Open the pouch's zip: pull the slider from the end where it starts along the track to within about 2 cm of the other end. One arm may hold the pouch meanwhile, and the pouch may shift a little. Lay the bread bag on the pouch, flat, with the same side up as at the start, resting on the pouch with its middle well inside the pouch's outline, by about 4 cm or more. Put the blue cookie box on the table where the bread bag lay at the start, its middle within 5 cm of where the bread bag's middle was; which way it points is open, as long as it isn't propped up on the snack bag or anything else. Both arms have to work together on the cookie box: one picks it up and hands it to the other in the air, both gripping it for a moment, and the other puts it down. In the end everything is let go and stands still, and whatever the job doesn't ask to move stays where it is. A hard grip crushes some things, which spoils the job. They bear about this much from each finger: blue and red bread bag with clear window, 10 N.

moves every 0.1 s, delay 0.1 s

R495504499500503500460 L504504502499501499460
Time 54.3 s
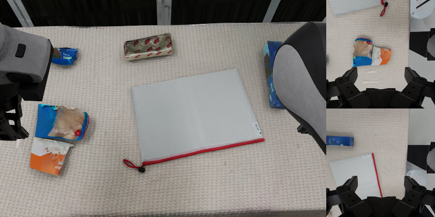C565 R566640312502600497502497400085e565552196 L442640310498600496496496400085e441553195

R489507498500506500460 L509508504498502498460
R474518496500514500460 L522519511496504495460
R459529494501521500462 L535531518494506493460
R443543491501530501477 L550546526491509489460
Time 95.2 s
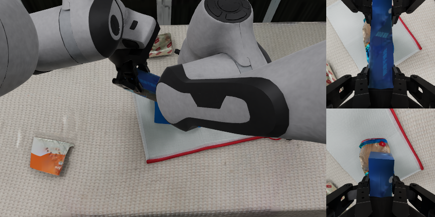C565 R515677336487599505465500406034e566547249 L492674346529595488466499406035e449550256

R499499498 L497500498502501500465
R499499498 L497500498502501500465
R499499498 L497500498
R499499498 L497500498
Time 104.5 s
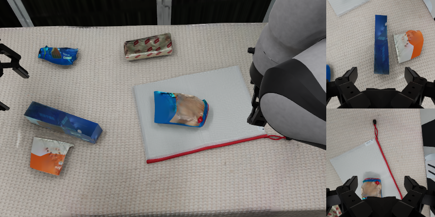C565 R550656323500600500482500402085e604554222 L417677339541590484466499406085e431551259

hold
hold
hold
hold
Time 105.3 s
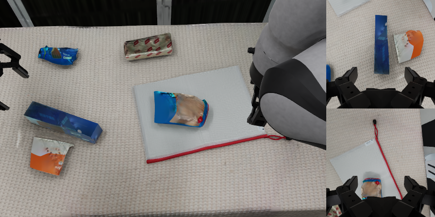C565 R550656323500600500482500402085e604554222 L417676339541590484466499406085e431551259

hold
hold
hold
hold
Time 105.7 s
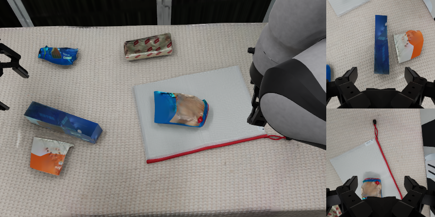C565 R550656323500600500482500402085e604554222 L417676339541590484466499406085e431551259

done
